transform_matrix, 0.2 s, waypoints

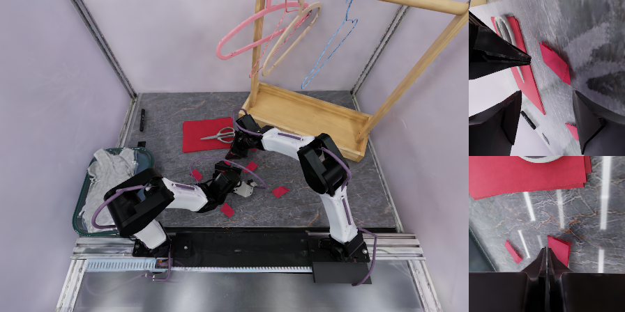R 368 86 37, 26 53 -80, -15 -80 -58, 0. L 296 107 45, 78 -19 -59, -58 11 -80, 57. Camera -99 27 857, 49 4 -87, 3 -100 -3
right matrix: 0.952 -0.153 0.263 0.368 -0.276 -0.799 0.534 0.086 0.129 -0.582 -0.803 0.037; gripper: 0.000
left matrix: -0.222 -0.583 0.781 0.296 -0.975 0.113 -0.193 0.107 0.024 -0.805 -0.593 0.045; gripper: 0.057

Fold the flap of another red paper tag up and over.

right matrix: 0.952 -0.155 0.265 0.367 -0.278 -0.800 0.531 0.086 0.129 -0.580 -0.805 0.029
left matrix: -0.234 -0.580 0.780 0.304 -0.972 0.116 -0.205 0.106 0.029 -0.806 -0.591 0.027; gripper: 0.058
